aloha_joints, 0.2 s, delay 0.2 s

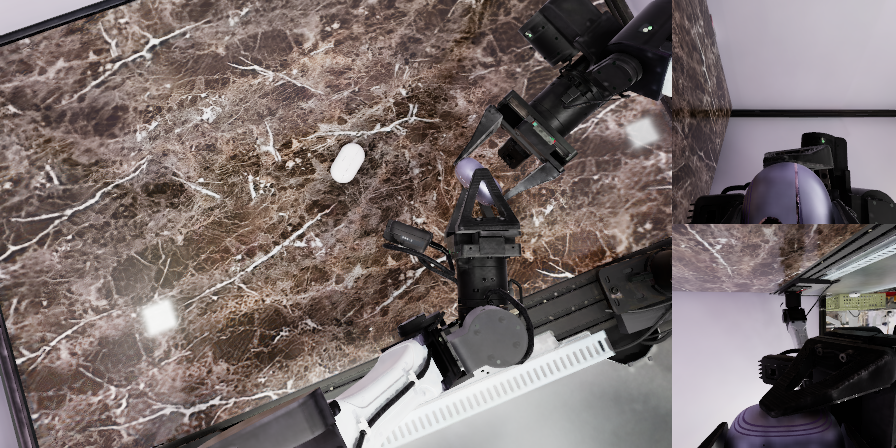R joints 28 93 64 -52 -70 101, 211 -134 194, -32 88 -34, -94 -33 3, 65. L joints -84 131 80 62 -63 -83, 207 -124 196, 94 -35 6, -4 7 100, 50. Camera 126 91 766, 17 -7 -98, -37 -93 0
[-1.472, 2.295, 1.395, 1.084, -1.102, -1.442, 0.53, 0.482, 1.620, 1.116, -0.909, -1.216, 1.763, 0.68]

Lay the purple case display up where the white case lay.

[-1.472, 2.296, 1.395, 1.083, -1.102, -1.442, 0.45, 0.482, 1.620, 1.116, -0.909, -1.216, 1.763, 0.63]
